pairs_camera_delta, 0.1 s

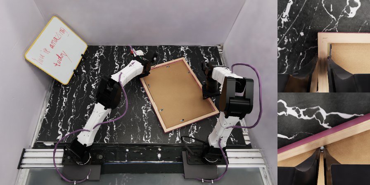R 393 27 1070, 32 50 80, -5 86 -52, 7. L 9 -111 1150, -20 -7 98, 93 -32 17, 15. Camera 957, 0 -51 -86

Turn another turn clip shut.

R: position x=+4 y=-1 z=+4 rotation rx=+0.6 ry=-6.3 rz=-12.5 grip=-4 | L: position x=-1 y=+2 z=+1 rotation rx=-1.0 ry=-0.1 rz=+0.5 grip=-15
